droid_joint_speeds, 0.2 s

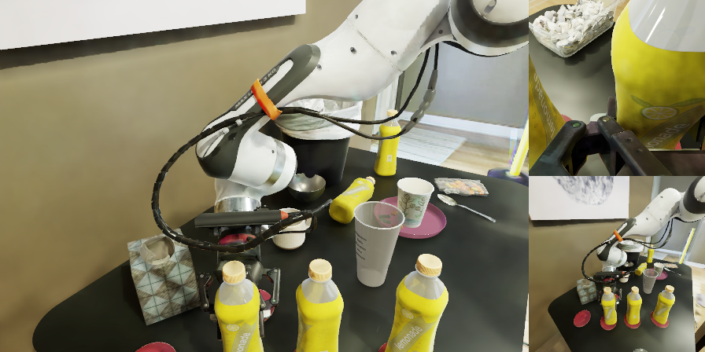R joints 5 57 15 -85 37 105 40, 501 345 101, -58 60 -55, 72 70 0, 61. Camera 219 573 564, 61 -65 -46, -75 -66 -5

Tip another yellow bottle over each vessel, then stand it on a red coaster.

[0.00, -0.01, 0.00, 0.00, 0.00, -0.01, 0.00, 0.76]
